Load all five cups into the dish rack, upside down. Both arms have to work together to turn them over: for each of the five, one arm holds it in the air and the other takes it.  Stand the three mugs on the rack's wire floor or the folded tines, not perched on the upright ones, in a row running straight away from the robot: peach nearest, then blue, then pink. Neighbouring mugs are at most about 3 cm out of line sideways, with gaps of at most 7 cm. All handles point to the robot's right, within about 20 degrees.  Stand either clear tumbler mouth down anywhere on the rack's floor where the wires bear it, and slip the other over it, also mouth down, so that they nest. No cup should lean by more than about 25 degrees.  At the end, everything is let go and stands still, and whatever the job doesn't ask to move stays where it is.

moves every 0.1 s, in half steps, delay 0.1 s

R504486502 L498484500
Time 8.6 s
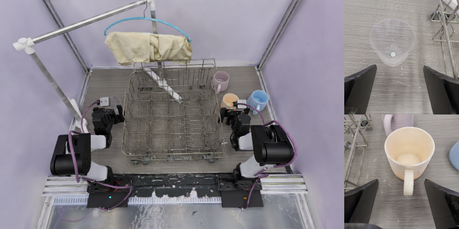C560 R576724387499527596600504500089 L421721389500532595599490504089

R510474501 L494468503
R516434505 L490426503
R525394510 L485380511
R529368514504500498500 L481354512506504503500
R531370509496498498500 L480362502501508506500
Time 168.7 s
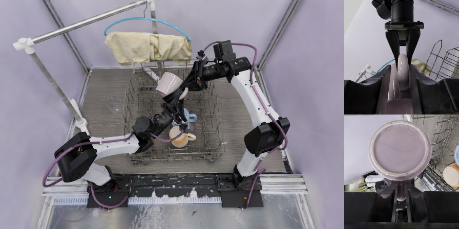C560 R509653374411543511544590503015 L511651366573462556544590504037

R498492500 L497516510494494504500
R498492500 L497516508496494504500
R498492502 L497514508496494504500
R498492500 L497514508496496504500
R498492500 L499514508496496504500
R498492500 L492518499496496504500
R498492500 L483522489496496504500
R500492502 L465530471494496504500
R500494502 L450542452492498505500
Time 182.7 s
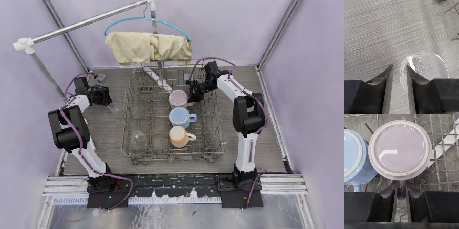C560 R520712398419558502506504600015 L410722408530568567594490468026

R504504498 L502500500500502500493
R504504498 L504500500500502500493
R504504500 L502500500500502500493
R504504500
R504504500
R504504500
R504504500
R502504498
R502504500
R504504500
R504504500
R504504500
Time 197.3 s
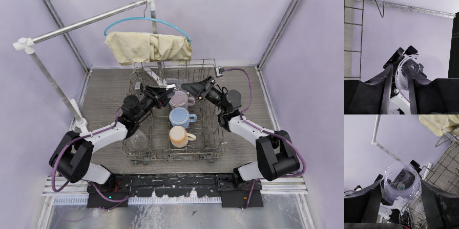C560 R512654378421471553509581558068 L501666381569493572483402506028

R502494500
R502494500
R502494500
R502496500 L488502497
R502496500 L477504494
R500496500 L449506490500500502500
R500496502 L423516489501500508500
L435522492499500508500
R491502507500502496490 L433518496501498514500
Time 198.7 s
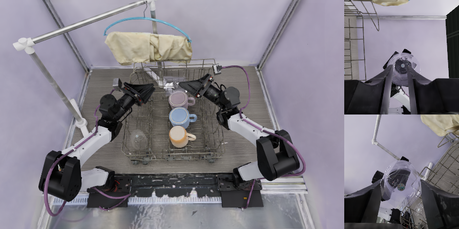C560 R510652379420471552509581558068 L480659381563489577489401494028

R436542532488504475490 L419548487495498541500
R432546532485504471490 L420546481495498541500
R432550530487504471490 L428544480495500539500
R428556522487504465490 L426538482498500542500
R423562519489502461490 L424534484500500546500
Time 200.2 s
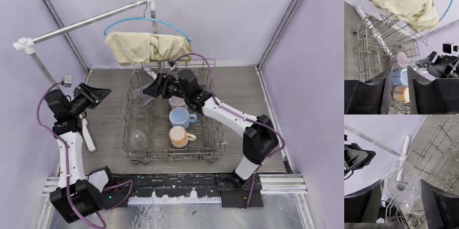C560 R474666381414519548545574551068 L431661378544514589559421483028

R462568457500486452490 L435538465494508551500
R466568453502484452490 L439540463492508549500
R471564448502482454490 L447540462492510549500
R475564446504482453490 L450542460490510547500
R481560443504480453490 L463544461490512547500
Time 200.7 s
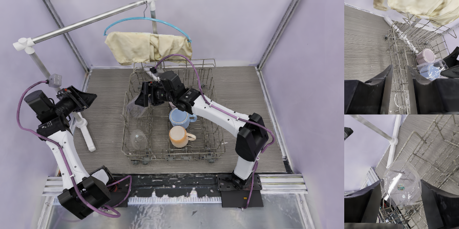C560 R465674371418541539557560556068 L415661372533524591585450482028

R485558443506480453490 L473546462490512545500
R492548458505484463490 L490542473488512529500
R499546460503486466490 L502546478488510527500
R501544464503486470490 L510542481488508527500
R499540466504486472490 L513540485490506529500
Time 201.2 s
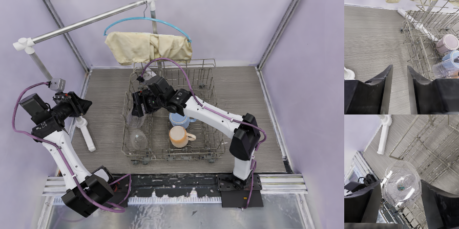C560 R462679363424557533562546564068 L410665367529533590594474479028

R497534470504488478490 L513538487490506519500
R500530474502488480490 L511546489487502513500
R500526478502490482490 L509556491485500509500
R498524480502490482490 L513562491483502510500
R498524476503490484490 L513556491485502511500
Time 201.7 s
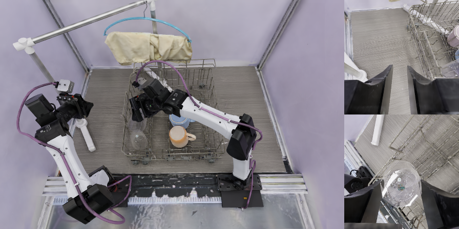C560 R462682359429564530563538568068 L412666366525536590597491476028

R498526478503490486490 L509550493487500509500
R498526478501490486490 L507550493487500507500
R498524480501490486490 L508548495489500507500
R497522484501492488490 L504542498488500505500
R497520486501494490490 L502538498490500501500
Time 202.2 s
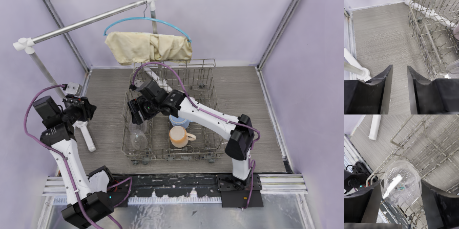C560 R462683356431567528562534570068 L414669365523539589597499475028

R499520488501494492490 L498534500490500499500
R497518490501496492490 L498534500490500497500
R497516492499496494490 L498532502490500495500
R495516492499496494490 L500532500490500495500
R495514492500496496490 L500528502490500495500
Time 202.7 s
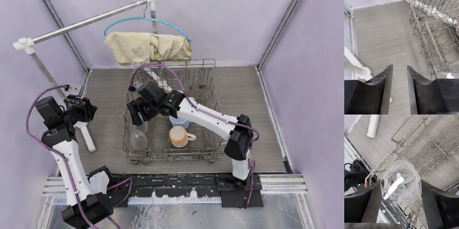C560 R462683355433569528562532571068 L414670364522540589597501475028

R497510494 L500522502492500495500
R500504498 L500514502494500497500
L502508498
L504504498
L504502498
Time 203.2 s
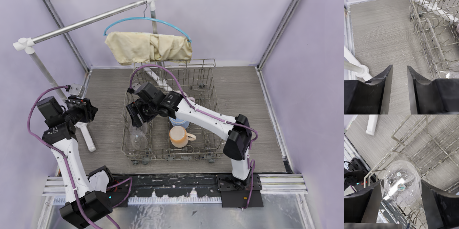C560 R461685354433570527562531572068 L414673365522543587597499476028

L504502498
L502502496
L502502496
hold
hold
hold
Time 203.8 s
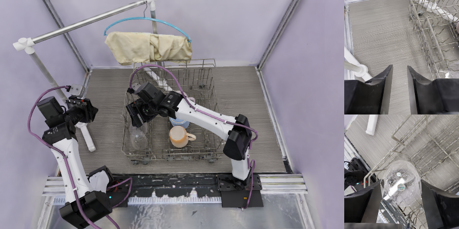C560 R461685354433570527562531572068 L414674364523544587597498475028

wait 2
R498506498498500498490
R496510496
R491520493496502494490
R487532489493502491490
R485540487493502489490
R485538487493502489490
R485526483495500492490
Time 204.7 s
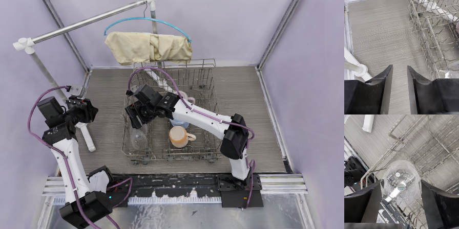C560 R460689354436572525562530572068 L414674364523544587597498475028

R485514485498498496490
R482508481500494496490
R478502478502492498490
R478500478508484497490
R480502478514478495490
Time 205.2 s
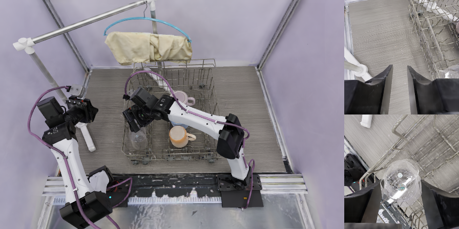C560 R458693351438575522561529573068 L414674364523544587597498475028

R484502481521472492490
R485502483525466492490
R484506481527462490490
R485506483529460489490
R485510483529460489490
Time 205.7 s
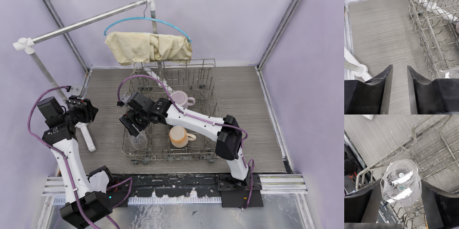C560 R456694348437575520549518585068 L414674364523544587597498475028

R489512483529460487490
R489516487525464488490
R489520491519470488490
R492518495513478491490
R494516497507486493490
